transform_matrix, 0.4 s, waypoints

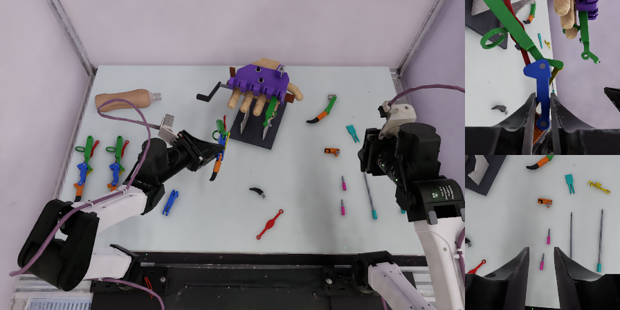R 242 -283 268, 83 7 -55, 9 -100 0, 27. L 311 80 171, 71 -68 -18, -10 -36 93, 14. Camera -174 18 958, 51 2 -86, 2 -100 -1
right matrix: 0.546 0.086 0.834 0.242 0.048 -0.996 0.072 -0.283 0.837 0.001 -0.548 0.268; gripper: 0.027
left matrix: 0.693 -0.103 0.714 0.311 0.645 -0.355 -0.677 0.080 0.323 0.929 -0.180 0.171; gripper: 0.014

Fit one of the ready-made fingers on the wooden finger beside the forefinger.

right matrix: 0.547 0.087 0.833 0.242 0.048 -0.996 0.072 -0.283 0.836 0.001 -0.549 0.268; gripper: 0.028
left matrix: 0.579 -0.183 0.794 0.350 0.307 -0.854 -0.420 0.176 0.755 0.488 -0.439 0.098; gripper: 0.000
